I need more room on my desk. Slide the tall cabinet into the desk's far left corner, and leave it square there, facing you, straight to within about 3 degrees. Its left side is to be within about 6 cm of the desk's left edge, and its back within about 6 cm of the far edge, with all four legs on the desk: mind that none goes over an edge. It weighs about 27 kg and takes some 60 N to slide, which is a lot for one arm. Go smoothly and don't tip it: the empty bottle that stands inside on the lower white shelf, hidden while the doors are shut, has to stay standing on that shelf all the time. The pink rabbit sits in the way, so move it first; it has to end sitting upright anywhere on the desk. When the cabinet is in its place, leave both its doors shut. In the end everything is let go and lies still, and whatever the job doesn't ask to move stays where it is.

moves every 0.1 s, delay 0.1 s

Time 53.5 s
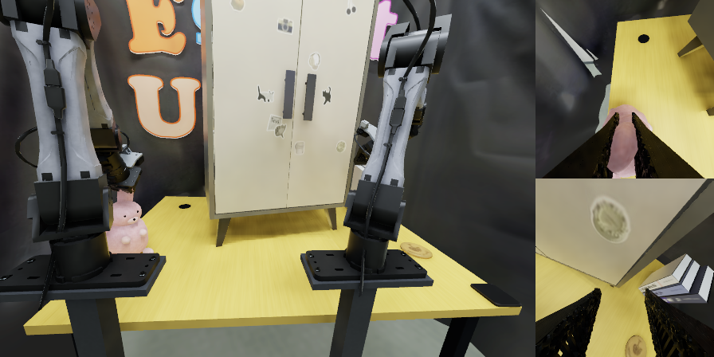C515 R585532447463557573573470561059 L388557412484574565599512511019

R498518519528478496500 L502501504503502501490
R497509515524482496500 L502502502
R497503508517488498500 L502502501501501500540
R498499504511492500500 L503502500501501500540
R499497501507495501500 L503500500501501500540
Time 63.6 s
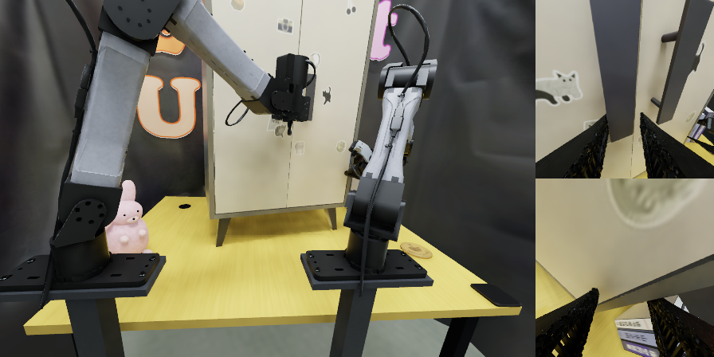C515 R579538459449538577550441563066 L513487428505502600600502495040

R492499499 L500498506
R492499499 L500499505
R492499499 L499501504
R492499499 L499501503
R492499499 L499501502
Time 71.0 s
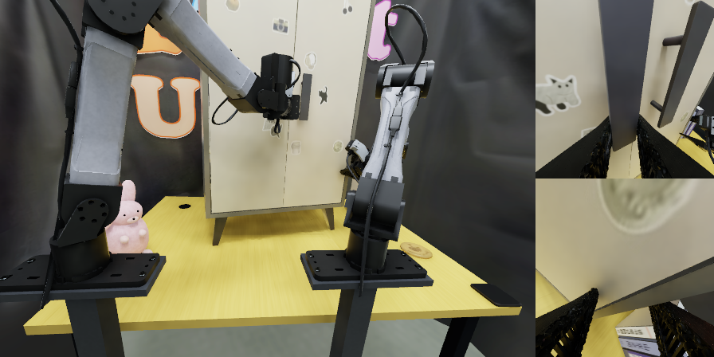C515 R575537460447534578553441561067 L509486430515501599599500485029

R506500498497505495500 L498500500500496501490
R506500498497505495500 L498500501501496501490
R506500498497505495500 L498500500501496502490
R506500498497505495500 L498500500501495501490
R506500498497505495500 L498500500500496501490
R506500498497505495500 L498500500500496501490
R506500498497505495500 L498500500500496501490
R506500498497505495500 L498500500501496501490
R506500498497505495500 L498500501501495502490
R498498500498503495500 L490500504500492501490
R490496502499501496500 L481499507501488501490
R474494499500495498500 L465497509501482501490
R458493496501490501500 L452495510501476501490
R443490493502484504500 L434494512501468500490
R428488489503478507500 L416493514501461500490
R419486486504474509500 L404492514501456500490
R410484483505470510500 L393491514501451500490
R406483482505468511500 L388491513501449499490
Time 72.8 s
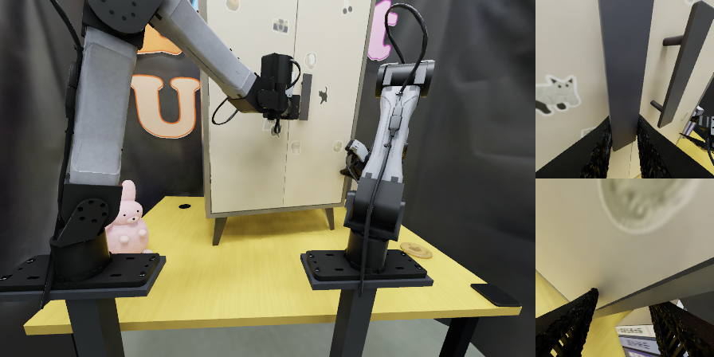C515 R576537460449534579553441560067 L509486430515501599599500485029

R402483481505466512500 L383490513501447499490
R403483481505466512500 L384490513501447499490
R403483480505466512500 L384490513501447499490
R403483480505466512500 L384490512501447499490
R403483481505466512500 L384490512501447499490
R403483481504466512500 L384491512501447499490
R403483481504466512500 L384490513501447499490
R403483481504466512500 L384490513501447499490
R403482481505466512500 L384490512501447499490
R407481475505465514500 L370488509501441498490
R411479469505464517500 L355486506502434497490
R404478467505462519500 L347486504502431497490
R398476465506459520500 L339485503502427497490
R396475464506459520500 L337485502502426496490
R394475463507458520500 L333485502502425496490
R391475461507458520500 L329485501502424496490
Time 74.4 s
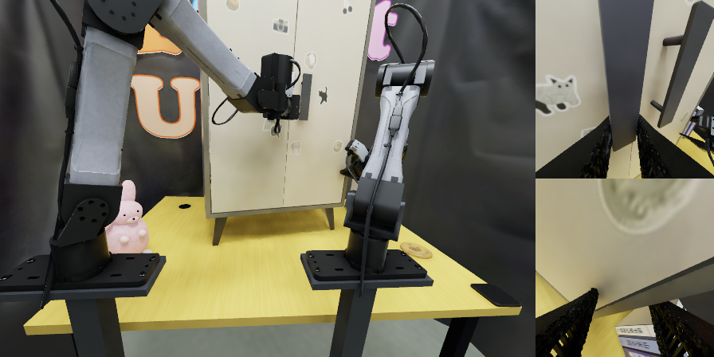C515 R575537460449533579554440560068 L509486430515501599599500485029

R388475459506457521500 L325485500502423496490
R387473458507457520500 L322486500502424496490
R384473456506457519500 L319486500502424497490
R382474453506457519500 L316486499502426497490
R500500500500500500500 L500500500500500500490
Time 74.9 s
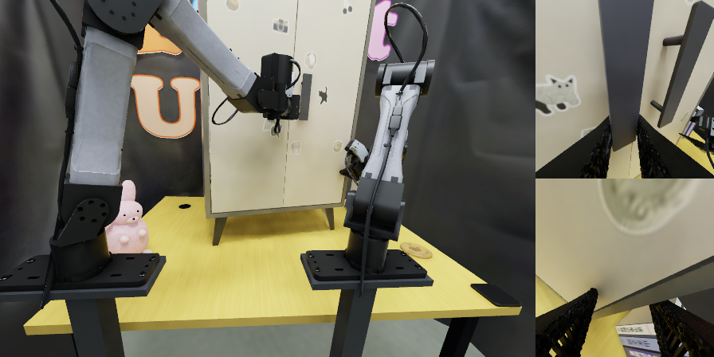C515 R575537460451532581556440558069 L509486430515501599599500485029

R500500500500500500500
R496498500 L494499502
R496499500 L493499502500497500490
R497498499 L493499503500497500490
R498498499 L493499503500497500490
R499498499 L493499502500497500490
R499498498 L493499502500497500490
R500498497 L493499502500497500490
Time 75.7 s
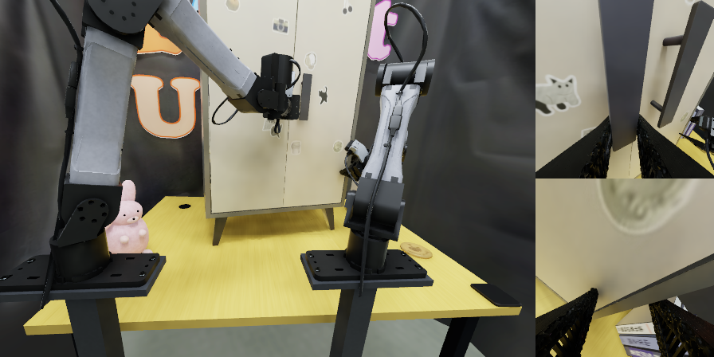C515 R576537460451532581557441557068 L509486430515501599599500485029

R500498498 L493499503500497500490
R500498498 L495499502
R500498498 L498500501500499500490
R500498498 L500500500
R500498498
R500498498
R500498498
R500498498
R500498498
R500498498
R500498498
R500498498
R500498498
R500499498
R500500499500499500500
R500500500500500500500
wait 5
R479497498502492503500 L480498506500492500490
R459493496503484505500 L460495511501484499490
R443490493505478507500 L438494514501474499490
R427487489506472510500 L415492517501464499490
R416484486506467512500 L398491516501456498490
R405482482507463513500 L380490515501448498490
R398480480508460514500 L370489514501443498490
R392479477509457515500 L359489512501438498490
R390478476509456516500 L355488511501436497490
R388477475509455516500 L350488510501434497490
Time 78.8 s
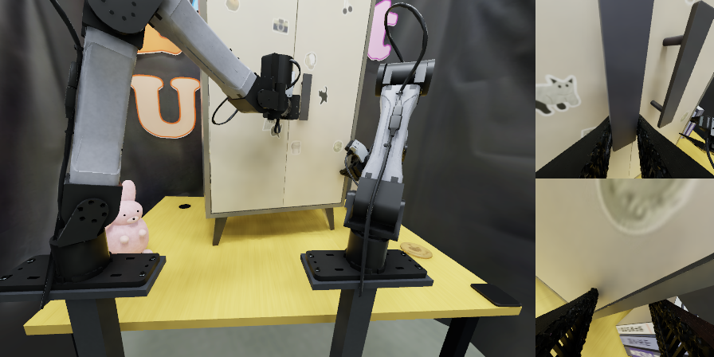C515 R576537460451532581557441557068 L509486430515501599599500485029

R388477475509455516500 L350488510501434497490
R388477475509455516500 L350488510501434497490
R388477475509455516500 L350488510501434497490
R388477475509455516500 L350488510501434497490
R388477475509455516500 L350488510501434497490
R388477475509455516500 L350488510501434497490
R388477475509455516500 L350488510501434497490
R388477475509455516500 L350488510501434497490
R395476472509455517500 L344487508502431497490
R401474468510455519500 L339486506502429496490
R404474469509456518500 L331485503502425496490
R407474470509457518500 L323485500502421496490
R407474470509457518500 L323485500502421496490
R407474470509457518500 L323485500502421496490
R406474470509457518500 L323485500502421496490
R407474470509457518500 L323485500502421496490
R407474470509457518500 L323485500502421496490
R407474470509457518500 L323485500502421496490
R406474470509457518500 L323485500502421496490
R407474470510457518500 L323485500502421496490
R402468471511455518500 L346459504507434489490
R397461473513452517500 L368433507512447482490
R399459477514454514500 L362415503515446477490
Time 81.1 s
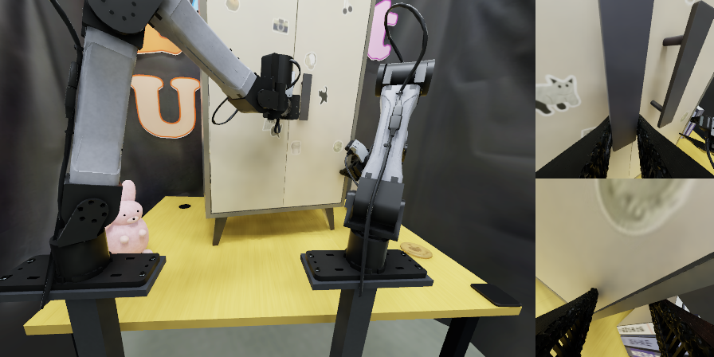C515 R575537460451532581558442557068 L509486430515501599599500485029

R401457482515456512500 L355399499518445473490
R402457482515456512500 L355400499519445473490
R402458482516455512500 L356401499520445473490
R402458482516455511500 L356401499520445473490
R402458482516455511500 L355401499520445473490
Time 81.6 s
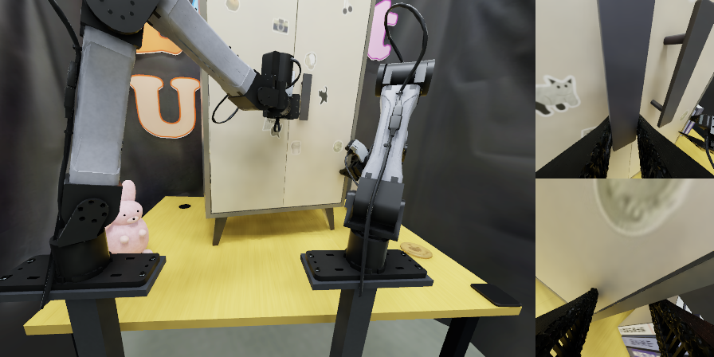C515 R575536460451531581558443558068 L509486430515504599599499485029

R402458482516455511500 L356401499520445473490
R402458482516456511500 L356401499520445473490
R402458482516456511500 L356401499520445473490
R402458482516456511500 L356401499521445473490
R400456482518454511500 L346403499522441471490
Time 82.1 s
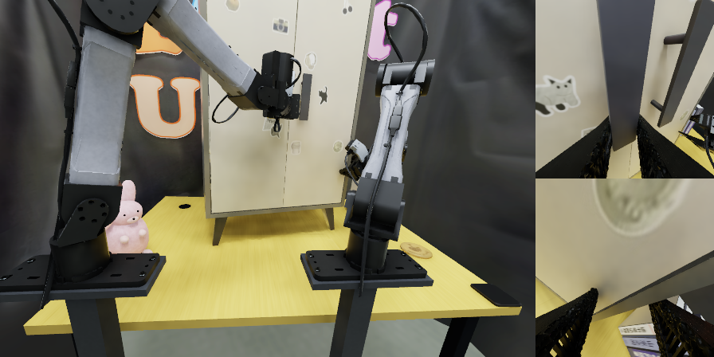C515 R575536460450532581559444558068 L509486430515504599599500485029

R398454481520452511500 L336405499523436468490
R398455482520453510500 L334409500522436470490
R398457484519453509500 L331414502521435472490
R398457484519453509500 L332414502521435472490
R398457484519453509500 L332414502521435472490
R398457484519453509500 L331414502521435472490
R398457484519453509500 L332414502521435472490
R398457484519453509500 L332414502521435472490
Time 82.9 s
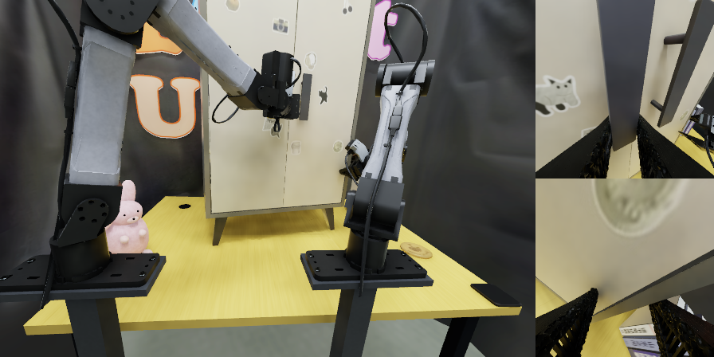C515 R575536460450531581559444558068 L509486430515504599599500485029

R398457484519454509500 L332414502521435472490
R398457484519454509500 L332414502521435472490
R398457484519454509500 L331414502521435472490
R395455481519452511500 L329416504521434472490
R393453479519450513500 L327418505521434472490
R391453478519450514500 L326421506520433473490
R390453477519449514500 L324424507519433474490
R390453477519449514500 L324424507519433474490
R390453477519449514500 L324424507519433474490
R390453477519449514500 L324424507519433474490
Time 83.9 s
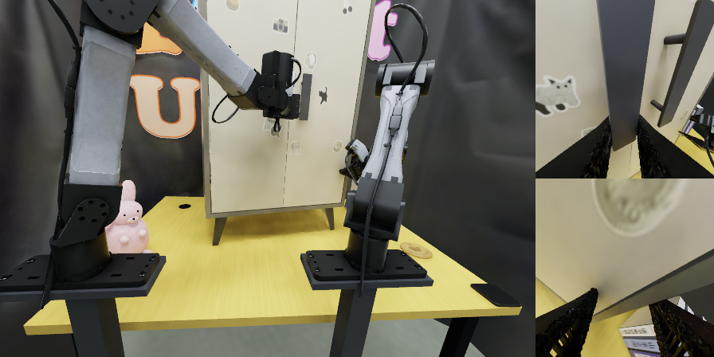C515 R575536460449531581559444558068 L509486430515504599599500485029

R390453477519449514500 L324424507519433474490
R390453477519449513500 L324424507519433474490
R390453477519449513500 L324424507519433474490
R390453477519449513500 L324424507519433474490
R390453477519449513500 L324424507519433474490
R386451477520448513500 L324424507519433474490
R381448477521446513500 L324424507519433474490
R378447477522445512500 L324424507519433474490
R376446477522444512500 L324424507519433474490
R376446477522444512500 L324424507519433474490
R376446477522444512500 L324424507519433474490
R376446477522444512500 L324424507519433474490
R376446477522444512500 L324424507519433474490
R376446477522444512500 L324424507519433474490
R376446477522444512500 L324424507519433474490
R376446477522444512500 L324424507519433474490
R376446477522444512500 L324424507519433474490
R373446477523444512500 L322430509518433476490
R371445477523444511500 L320435510517433479490
R368445476523445511500 L317441512515434481490
R365445476523445510500 L315447513514434483490
R365445476523445510500 L318446512514434483490
R370446476523445509500 L322445510514434483490
R375446476523447508500 L328445509514433483490
R380447475523448508500 L333445507514433483490
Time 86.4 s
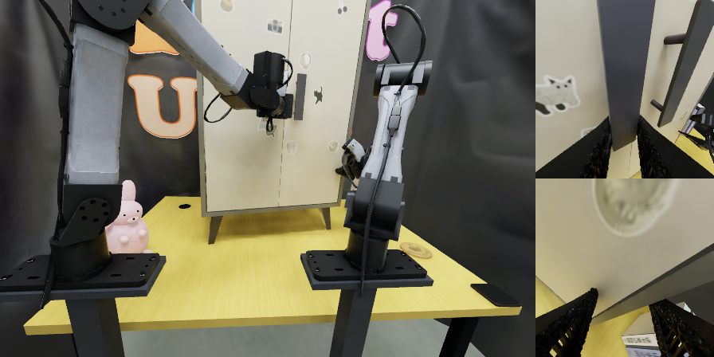C515 R571536460446529579559445560068 L504486432517504598599499483029

R500500500500500500500 L500500500500500500490
R500500500500500500500
R497499500 L495499502
R496499499 L491497502501496499490
R497499498 L490497502501496499490
R498498498 L490497501501496499490
R498498497 L490497500501496499490
R499498497 L489497499501496499490
R499498497 L489497498501496499490
R499498497 L489497498501496499490
R499498497 L492498499501497500490
R499498497 L497499500500499500490
R499498497 L500500500
R499498497
R499498497
R499498497
R499498497
R499498497
R499498497
R499498497
R499498497
R499498497
R499499497
R500500499500500500500
R500500500
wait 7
R480493496503492502500 L461488508503486497490
R460486493506484504500 L424477516505472495490
R442479488508476506500 L397466514508460491490
R425472484511468508500 L369455513511448488490
R415467480513464509500 L353449510512442486490
R405463477514459510500 L338443506514436484490
